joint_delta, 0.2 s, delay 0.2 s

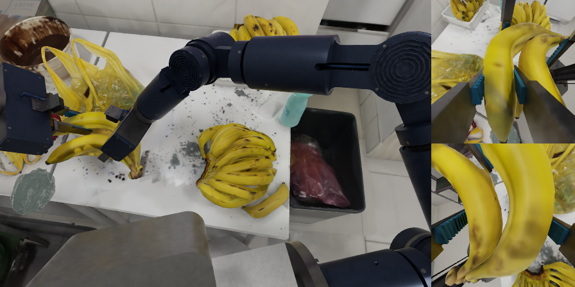R joints 26 102 138 63 -15 35 -19, 382 108 233, 12 59 -80, 84 -49 -24, 92. L joints -155 -82 126 -107 -73 107 5, 418 165 266, 10 -57 -81, -99 -14 -2, 30. Camera 54 -53 818, 43 -9 -90, -20 -98 0

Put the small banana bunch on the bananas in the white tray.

R500500499500501500499483 L500500500500500500500494
